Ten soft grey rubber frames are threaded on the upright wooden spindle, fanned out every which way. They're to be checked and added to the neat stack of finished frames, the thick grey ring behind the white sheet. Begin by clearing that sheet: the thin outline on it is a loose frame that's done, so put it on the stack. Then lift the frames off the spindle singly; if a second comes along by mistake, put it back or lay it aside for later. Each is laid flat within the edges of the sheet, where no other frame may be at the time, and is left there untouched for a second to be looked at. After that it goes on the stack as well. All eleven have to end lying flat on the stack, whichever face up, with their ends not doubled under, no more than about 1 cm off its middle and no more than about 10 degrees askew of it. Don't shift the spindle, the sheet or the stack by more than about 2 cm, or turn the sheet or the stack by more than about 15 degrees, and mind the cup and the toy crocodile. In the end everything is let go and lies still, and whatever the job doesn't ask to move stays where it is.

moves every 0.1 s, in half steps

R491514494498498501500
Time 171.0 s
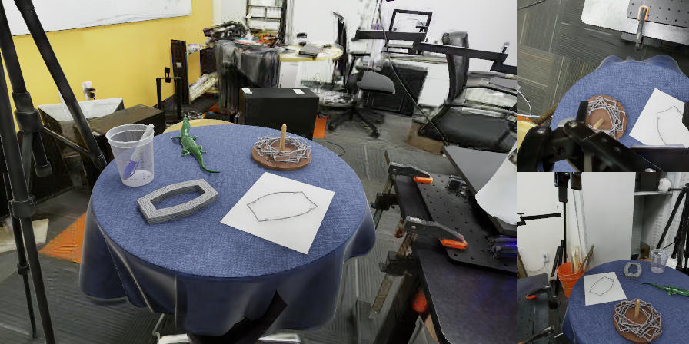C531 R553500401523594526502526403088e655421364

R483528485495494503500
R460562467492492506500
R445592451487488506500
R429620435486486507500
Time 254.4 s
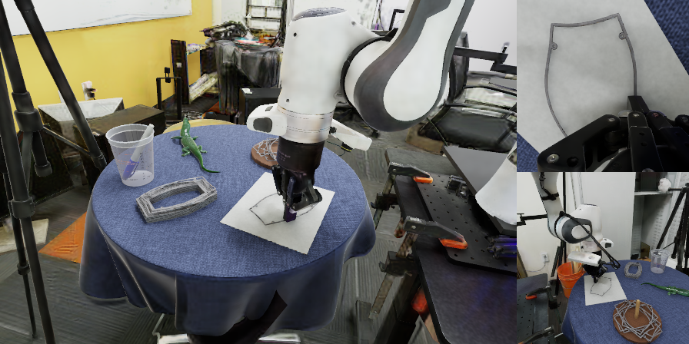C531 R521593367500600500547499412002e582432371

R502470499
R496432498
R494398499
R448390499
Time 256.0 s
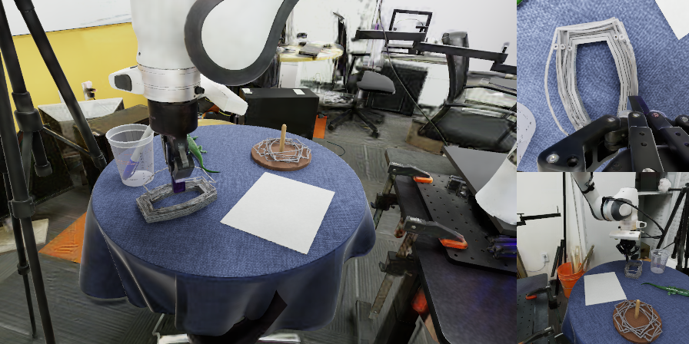C531 R469581368499600502546502411002e567447371

R498518489494500495498
R500516490495500496498
R500516490495500496498
R498516489493500497498
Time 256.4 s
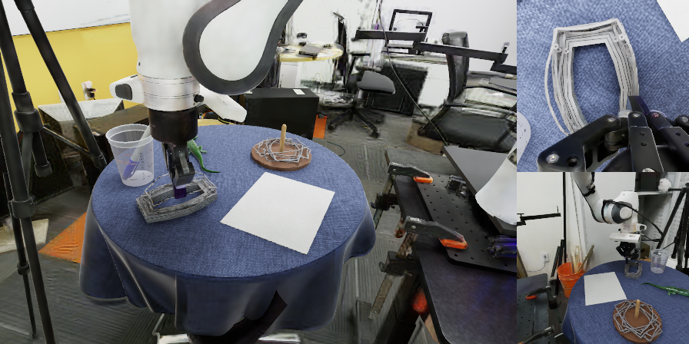C531 R469584368500600502546501411002e566449371

R496516491
R495516489
R493516490
R493510490
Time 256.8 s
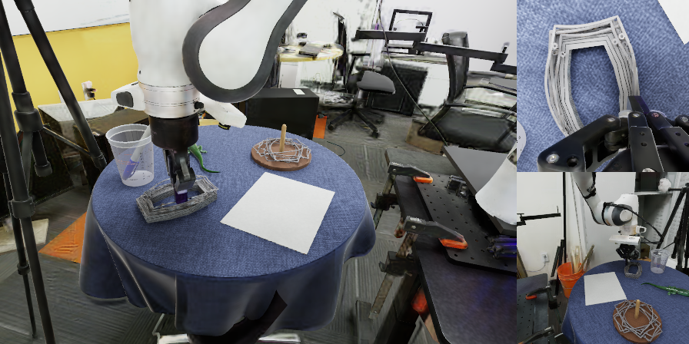C531 R470587368501600502546501411002e565450371

R493504490
R493500490
R493498490
R493498490
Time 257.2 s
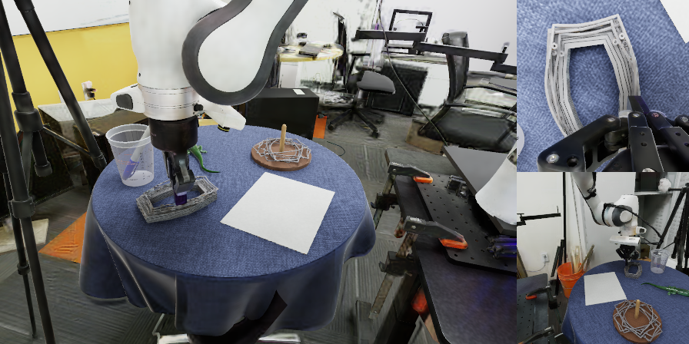C531 R469587368501600501546501411002e564451371

R494498492
R497500495
hold
hold
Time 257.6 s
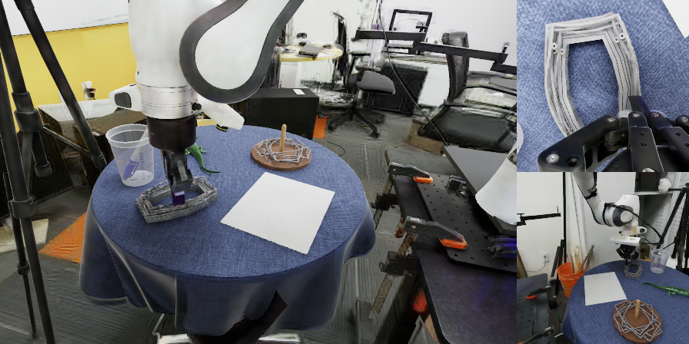C531 R468587367500600499546499411002e564451372

hold
hold
hold
hold
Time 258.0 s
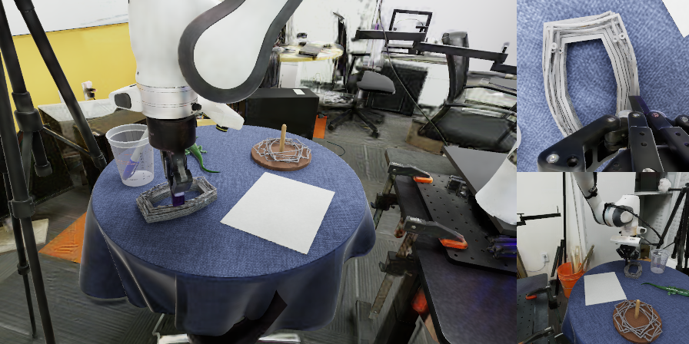C531 R468587367500600499546499411002e564451372

hold
hold
R503498501502500499514
R503498501502500499512
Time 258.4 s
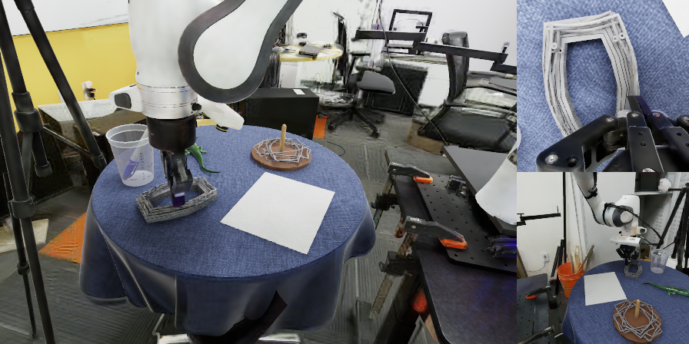C531 R468587367500600499546499411008e564451372

R503498501502500499510
hold
R503484501
R503470501
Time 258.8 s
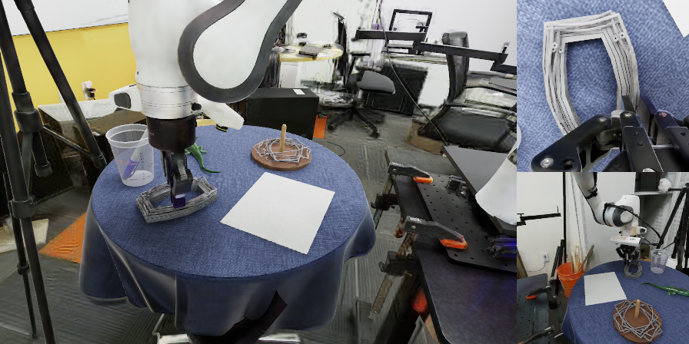C531 R468587367500600499546499411014e564450372

R512440511
R525412522502502496500
R555398557502504496500
R585394590503506493500
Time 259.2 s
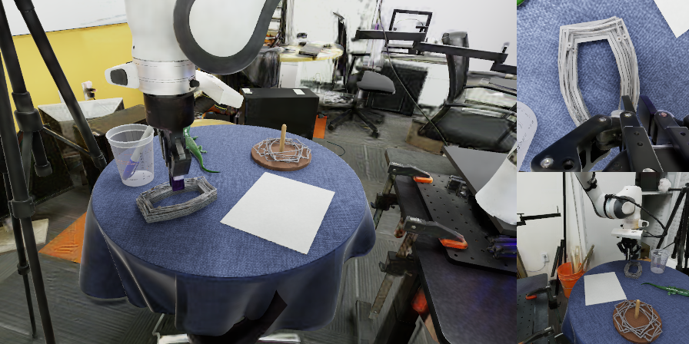C531 R469577370501600499545499411014e569446373

R616408617504510492500
R635422631503512491500
R645440631503512491500
R648454629502512489500
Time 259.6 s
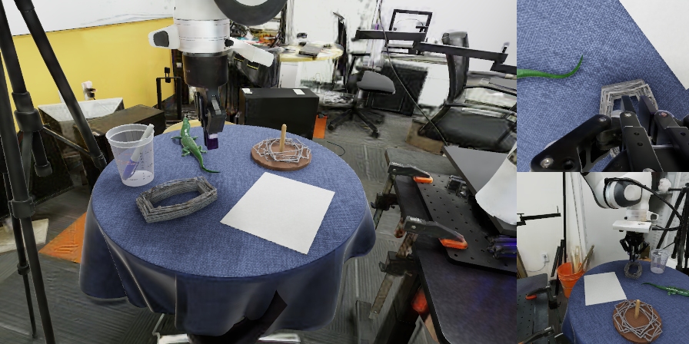C531 R481567388505600501541499409014e578436378

R648468625502512489500
R645478624503512491500
R634488612503512491500
R622492601505512489500
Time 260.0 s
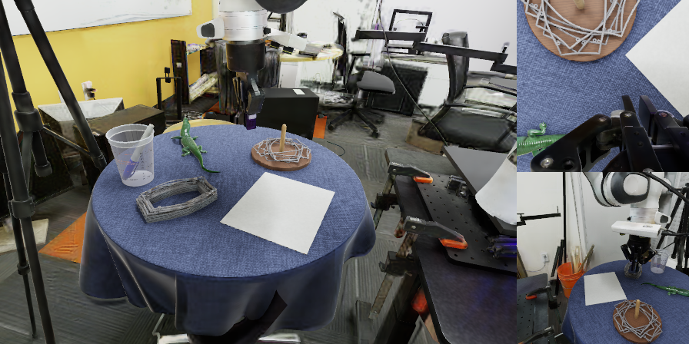C531 R501564411511599501533498406014e588430382

R598494576506510491500
R577494556506508491500
R557492538506506491500
R545492527507504493500
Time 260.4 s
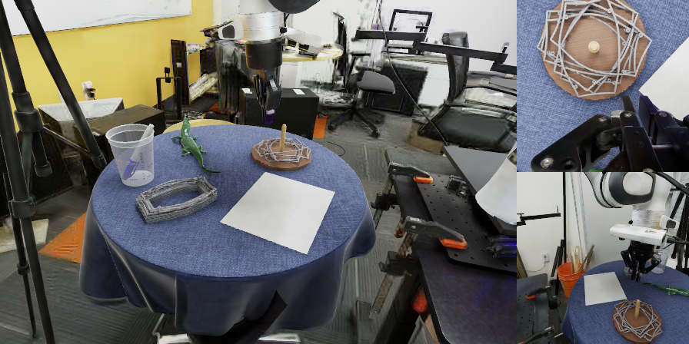C531 R510565419515599501528497404014e591428384

R534492518507502496500
R528490513507502496500
R526490509505502497500
R523490509506502498500
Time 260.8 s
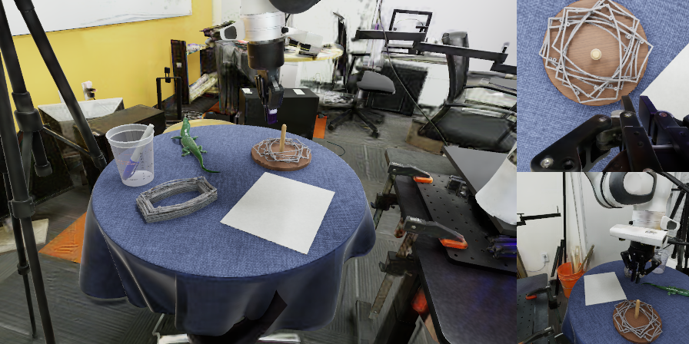C531 R512565420516599501528497404014e591428384

R521490510506502498500
R521490510506502498500
R519492506
R514494503
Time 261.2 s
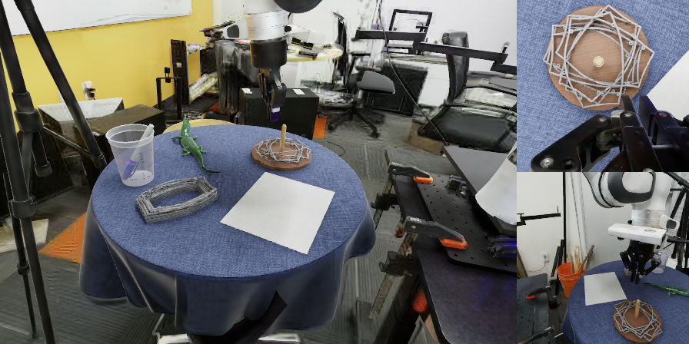C531 R514564421517598503527499404014e592428384

R510496500
hold
hold
R496502501
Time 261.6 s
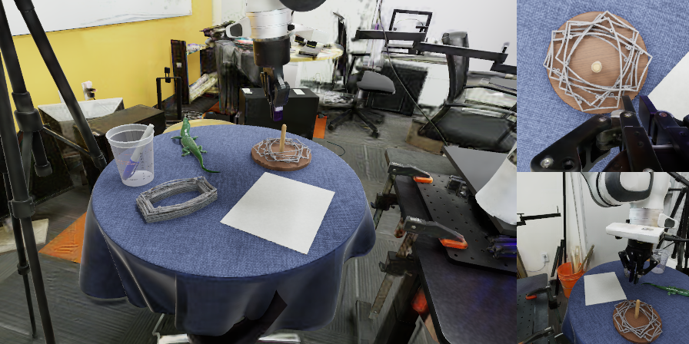C531 R515563421517598504527499404014e593427384

R496504501
R496504501
R496504501
R496502501
R496504501
R496502501
R496502501
R499522503
R503542505
R509574506
R513598508
R514600510
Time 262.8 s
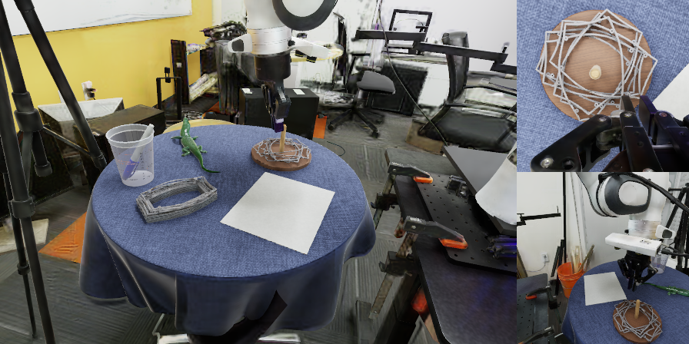C531 R517572422518598503527499404014e589430385

R513592508
R507570507
R504552507
R502536506
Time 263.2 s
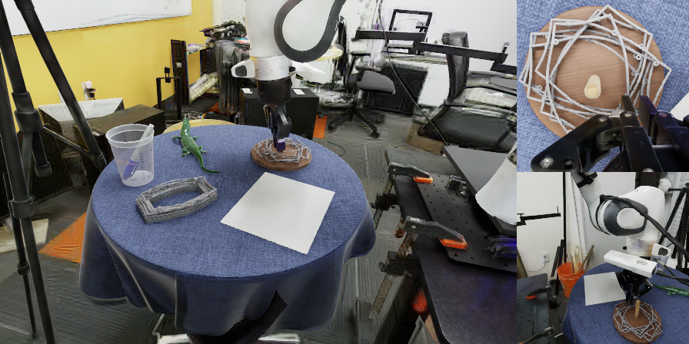C531 R518583422518598503527498404014e584434388

R500528507
R500518507
R499510506
R499506506
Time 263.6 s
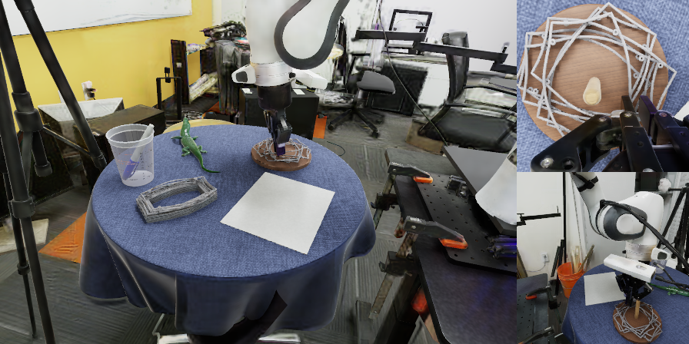C531 R519586422518598503527498404014e582435388

R497504507
R497504507
R497504507
R501504504
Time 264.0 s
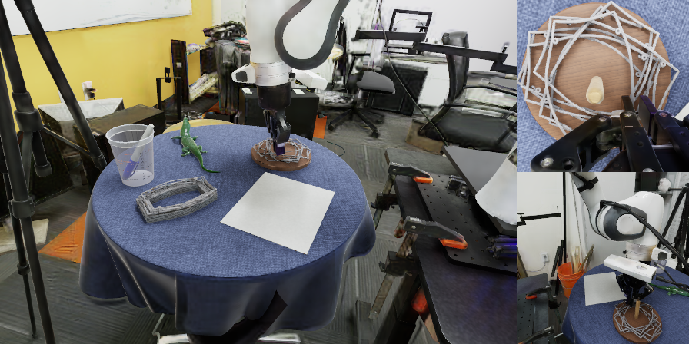C531 R518586423517598504527499404014e582435388

hold
hold
hold
hold
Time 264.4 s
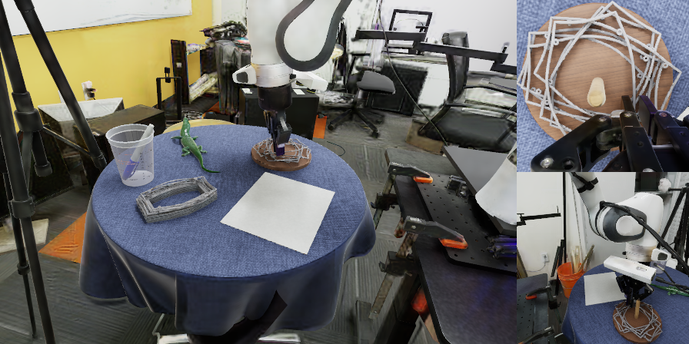C531 R519586423517598504527499404014e582435388

hold
hold
R500498500500500500486
R500498500500500500486
R500498500500500500490
